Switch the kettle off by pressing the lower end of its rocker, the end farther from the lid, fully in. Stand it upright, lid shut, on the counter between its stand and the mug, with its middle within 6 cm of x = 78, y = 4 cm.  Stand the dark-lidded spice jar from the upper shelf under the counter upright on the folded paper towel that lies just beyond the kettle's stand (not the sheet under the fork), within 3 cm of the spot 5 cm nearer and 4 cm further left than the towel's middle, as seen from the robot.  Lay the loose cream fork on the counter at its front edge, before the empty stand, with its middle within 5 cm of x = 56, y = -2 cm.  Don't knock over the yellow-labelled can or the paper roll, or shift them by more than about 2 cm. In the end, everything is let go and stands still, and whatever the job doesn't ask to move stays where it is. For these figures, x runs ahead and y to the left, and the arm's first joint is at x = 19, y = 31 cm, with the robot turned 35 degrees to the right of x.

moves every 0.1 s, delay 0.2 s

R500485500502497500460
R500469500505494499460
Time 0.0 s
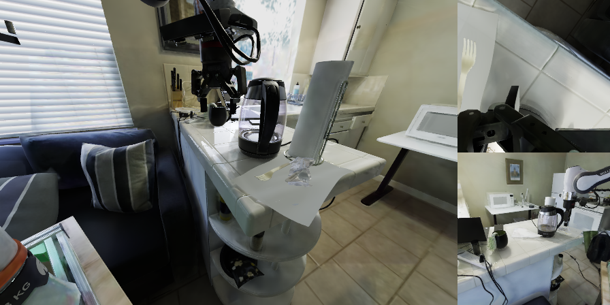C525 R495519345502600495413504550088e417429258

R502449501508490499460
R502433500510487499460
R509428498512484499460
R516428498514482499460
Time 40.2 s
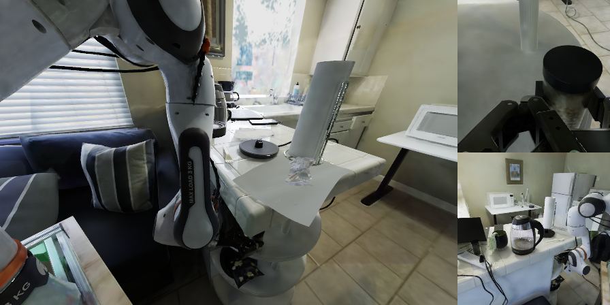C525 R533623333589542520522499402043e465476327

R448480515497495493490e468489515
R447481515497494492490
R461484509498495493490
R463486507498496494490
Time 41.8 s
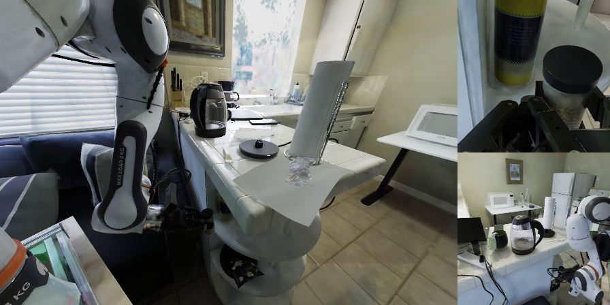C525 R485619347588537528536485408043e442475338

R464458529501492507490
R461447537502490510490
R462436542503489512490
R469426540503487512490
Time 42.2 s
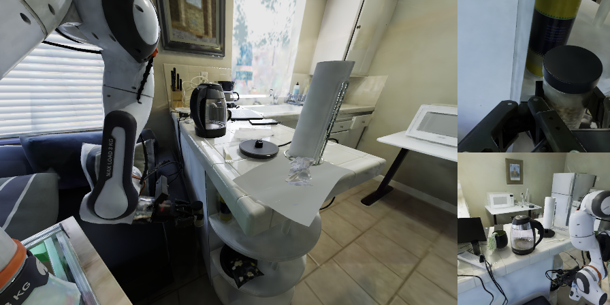C525 R476615354585542533542487410043e439468335

R475421537504486511490
R481417531505485510490
R485415527505483508490
R488414522505483506490
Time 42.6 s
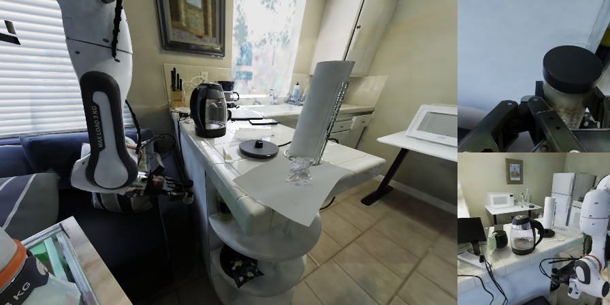C525 R463599369573553543553496415043e433449320

R489413518505483504490
R492411514506483502490
R494411511506484501490
R502411506506486499490
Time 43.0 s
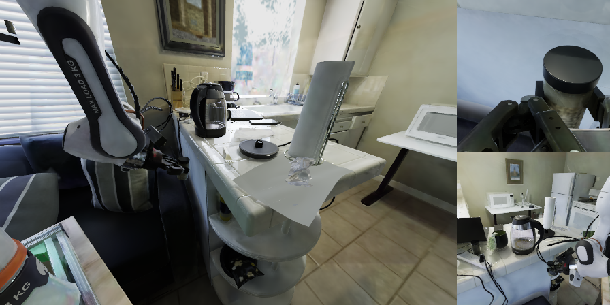C525 R457578379560558556565506424043e427434297

R509411501506488498490
R526417492505492497490
R539423486503495496490
R549442481501500495490
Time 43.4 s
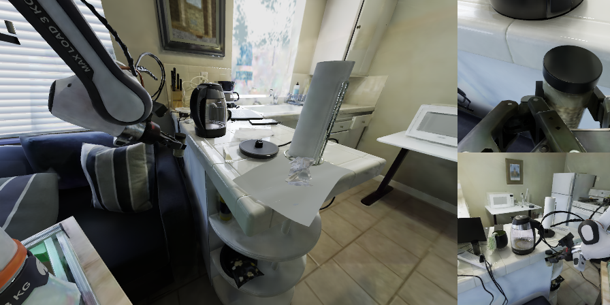C525 R455554384549556567575512435043e419429275

R552459480500503495490
R552473481499504496490
R539485486498503497490
R541489489498503497490
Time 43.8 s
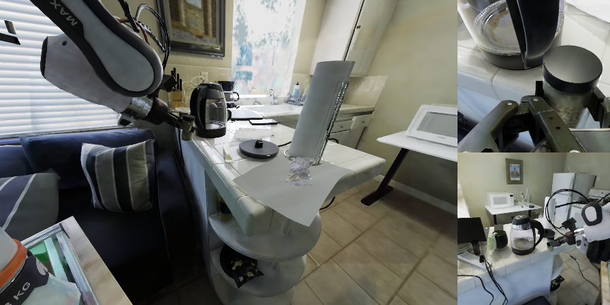C525 R467537380550554568576511436043e414429261

R545491491497504496490
R551492491497505496490
R543495493497504497490
R545498497497504497490
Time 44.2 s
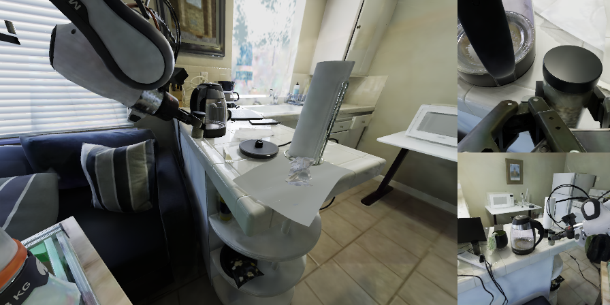C525 R478533377554553565573509432043e414429260

R548499502497504497490
R554499504497504497490
R546501504497503497490
R546502511498503497490
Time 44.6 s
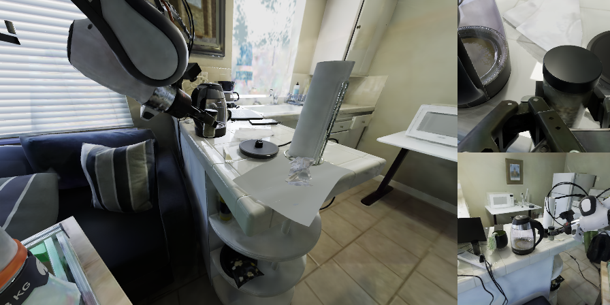C525 R490531376559552561569506428043e417428263

R546502517498502496490
R550500523499502495490
R543501519499502496490
R543504524499501495490
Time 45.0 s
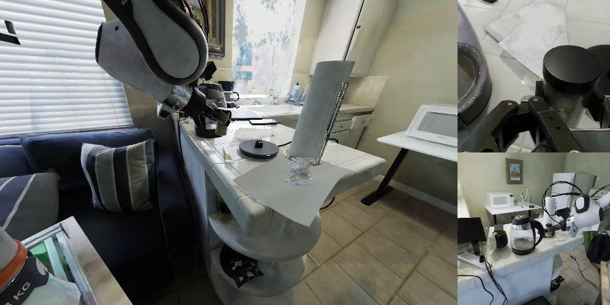C525 R499530379562552559567504426043e421428268

R543505528500501495490
R546504534501501494490
R538505528501501495490
R536511531501500495490
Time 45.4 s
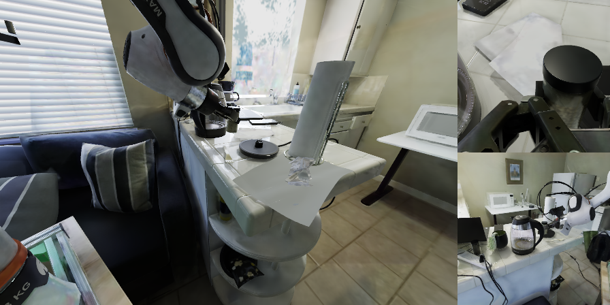C525 R510529386565549558566502425043e428429276

R535515534502500495490
R534516537502500495490
R528515534503499497490
R520519530503499497490
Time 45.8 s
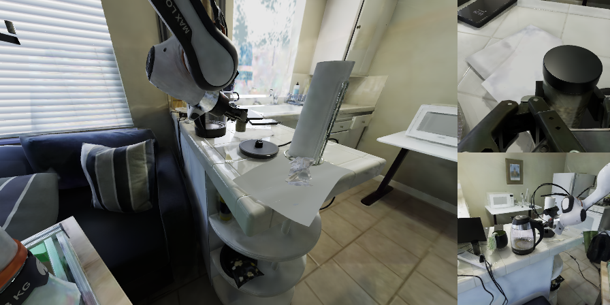C525 R517531393567547558566499425043e434431283

R515520525503499498490
R511520520503499498490
R509517517504499498490
R509514515504499498490
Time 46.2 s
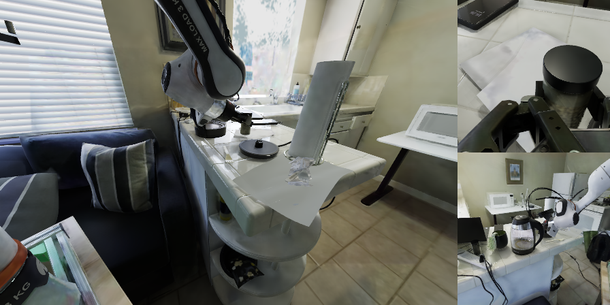C525 R522538400567545559566498425043e440434291

R508511513504499498490
R508509512503499499490
R507508512503499499490
R507507512503500499490
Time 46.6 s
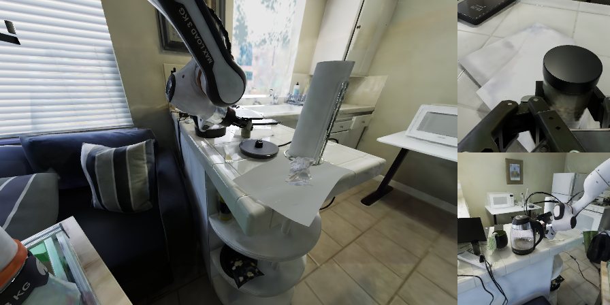C525 R523541402567544559567498425043e442436295

R507507511504500498490
R506505510504500498490
R505503508503499499490
R504503507
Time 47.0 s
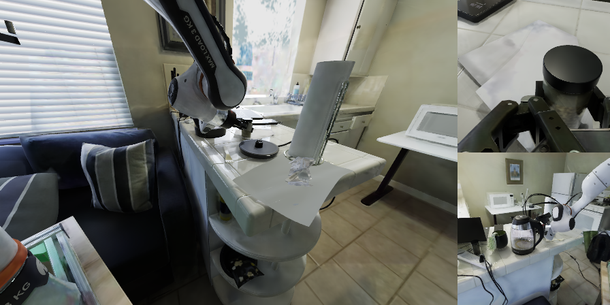C525 R524543404568544559566499425043e443437296

R504503506
R504503506
R504503505
R504503505
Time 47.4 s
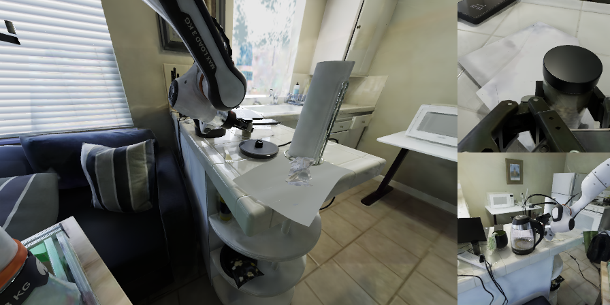C525 R524543404568543560567499426043e443437297

R503503503
R502503502
R501503500
R501503499
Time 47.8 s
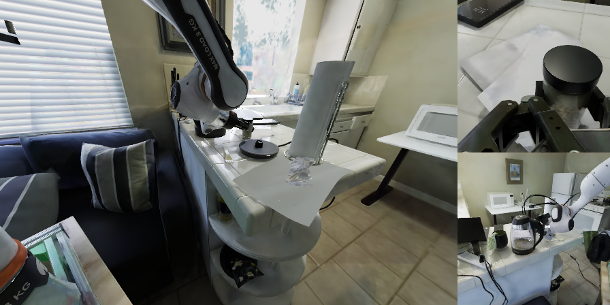C525 R524543405567542561567500426043e444437298

R500502498
R500502498
R500502498
R500502498
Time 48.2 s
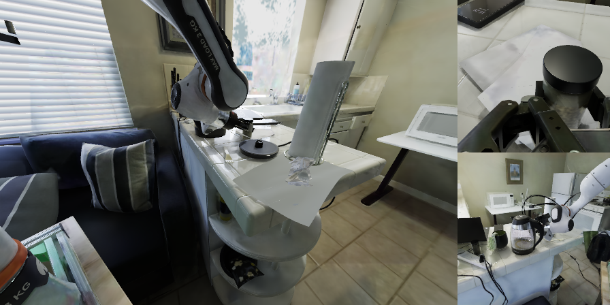C525 R525544406567542561567500426043e444438298

R500502498
R500502498
R500502498
R500502498
R500501498500501500515
R500501498500501500515
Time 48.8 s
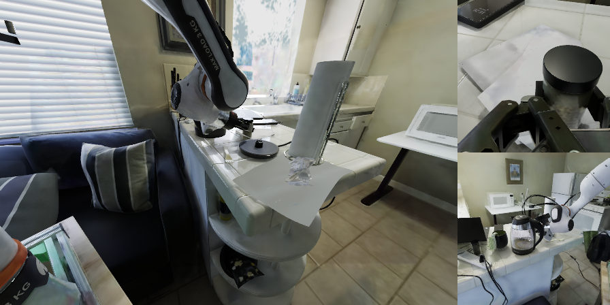C525 R525544406567542561567500426043e444438298

R500501498500501500515
R500500499500501500510
R491488492
R484479487
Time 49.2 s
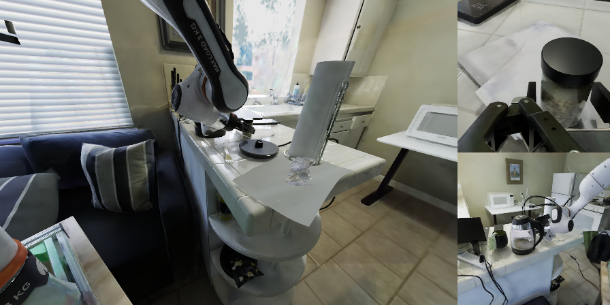C525 R525546405567543561567500426058e444438298

R479475482
R469466473
R462460466
R467465471
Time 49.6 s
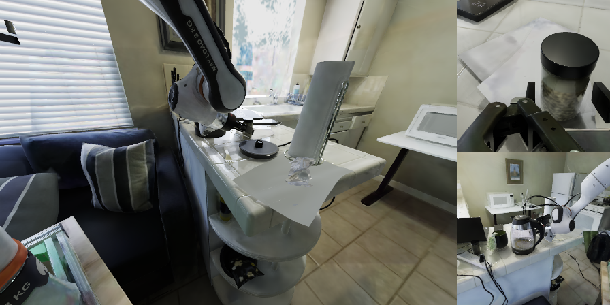C525 R522544403567543561567501426058e442436295

R475473478
R484482485
R489489491
R492492494
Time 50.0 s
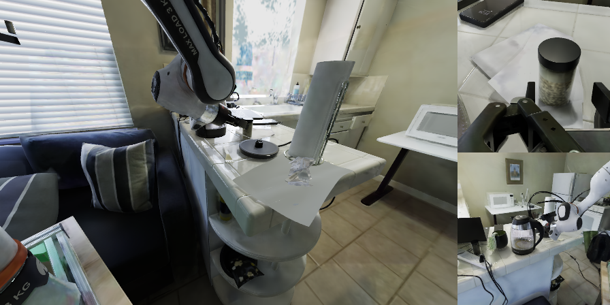C525 R516537397568542561566501425058e436432288

R493493496
R494492497
R495493497
R498495497
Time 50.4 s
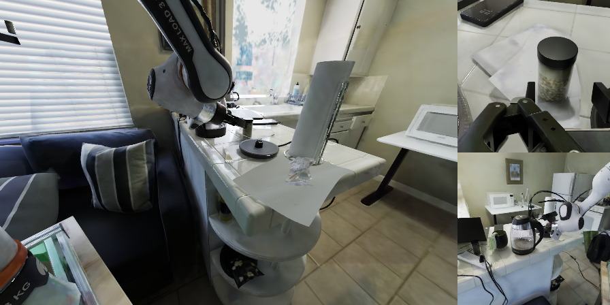C525 R514536396568542561567500425058e435431286

R500498497
R501501498
R501502500
R501502501
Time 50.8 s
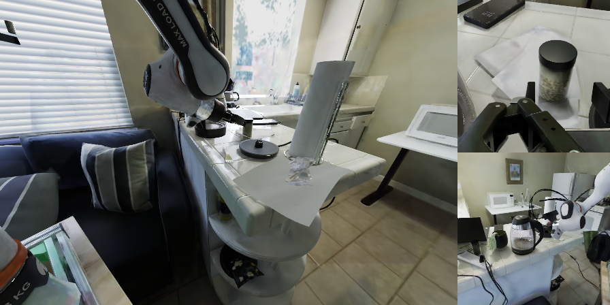C525 R513535395568542561567500426058e433431285

R501502502
R501502502
R501502502
R501502502
R501502502
R501502502
R501502502
R501502502
R501501502
R501501502
R501500502
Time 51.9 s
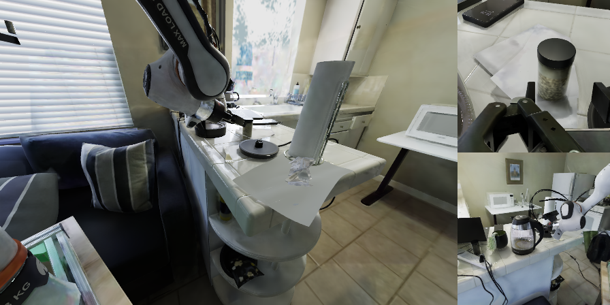C525 R513535395568542560567500425058e433431285

R501499502
R501499502
R501499502
hold
hold
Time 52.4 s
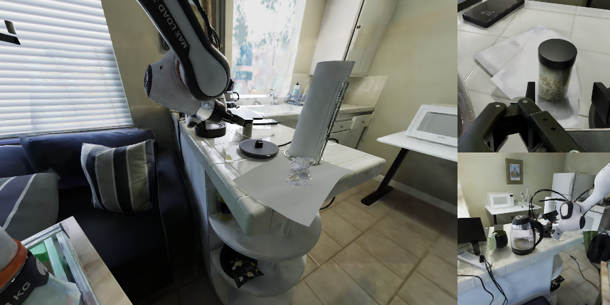C525 R513535395568542561567500426058e434431285

done
